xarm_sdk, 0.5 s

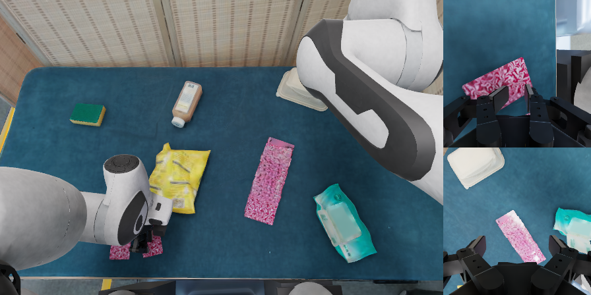R 461 -277 304, 0 0 -100, -81 -59 0, 85. L 189 189 21, -42 6 -91, -89 15 42, 25. Camera 126 -38 882, 37 0 -93, -4 -100 -2
right.set_servo_cartesian([460.8, -276.9, 304.2, 179.8, 0.0, -54.2])
right.set_gripper_position(849)
left.set_servo_cartesian([189.0, 188.7, 21.4, 155.0, -0.5, -99.0])
left.set_gripper_position(253)

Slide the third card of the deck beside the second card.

right.set_servo_cartesian([460.9, -277.0, 304.2, 179.8, 0.0, -54.2])
left.set_servo_cartesian([188.2, 189.5, 89.2, 155.0, -0.4, -99.1])
left.set_gripper_position(252)
